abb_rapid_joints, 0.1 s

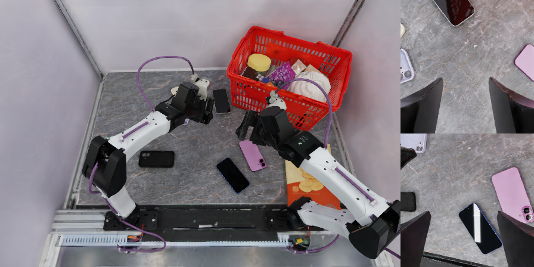R joints 35 62 58 -37 12 40, 262 -134 223, 72 26 -64, -1 -92 -39, 83. L joints -36 98 76 -17 2 -10, 380 24 171, 61 -47 -63, -50 -85 16, 55. Camera -155 11 968, 49 3 -87, 1 -100 -3
T_ROB_R: MoveAbsJ [34.9,62.1,58.0,-37.0,12.2,40.3], vmax, fine, tool0;
T_ROB_R: g_MoveTo 82.6;
T_ROB_L: MoveAbsJ [-35.7,97.9,75.9,-17.3,1.5,-9.7], vmax, fine, tool0;
T_ROB_L: g_MoveTo 55.3;

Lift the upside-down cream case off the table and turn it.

T_ROB_L: MoveAbsJ [-29.8,114.8,85.7,-0.1,21.6,7.0], vmax, fine, tool0;
T_ROB_L: g_MoveTo 39.4;
